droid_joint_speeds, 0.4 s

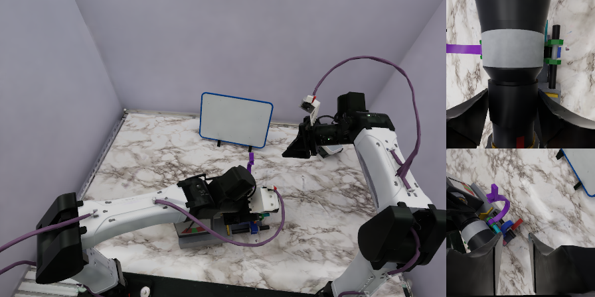R joints 1 103 105 -63 -55 -37, 385 -171 269, 25 83 -51, 84 -44 -30, 36. L joints -59 91 71 -27 -3 25, 240 -36 163, 40 -55 -74, -91 -22 -34, 62. Camera -77 5 810, 63 4 -78, 9 -100 3

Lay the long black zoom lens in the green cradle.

[0.00, 0.00, 0.00, 0.00, 0.00, 0.00, 0.59, 0.28, 0.22, 0.33, -0.33, 0.67, -0.18, 0.46]
